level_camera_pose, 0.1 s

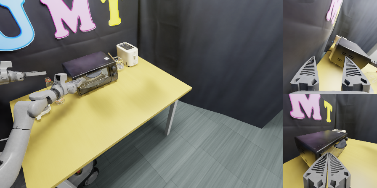R -424 588 764, 19 34 92, 98 1 -20, 0. L -730 571 837, 59 35 73, 81 -31 -50, 119. Camera 747, 0 68 73, 100 0 0
R394647441519534592598501480000 L318643459559535573581469450119

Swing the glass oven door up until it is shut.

R393647442519534592598500480000
